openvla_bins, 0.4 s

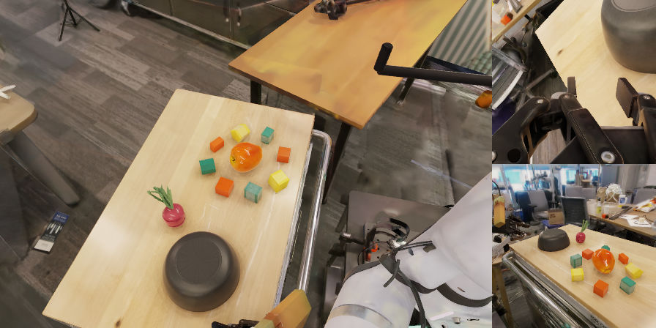R -66 306 587, -85 -2 53, 53 -10 84, 45. Camera 722, 0 -59 -81

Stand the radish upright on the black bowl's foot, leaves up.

140 89 131 116 170 131 131
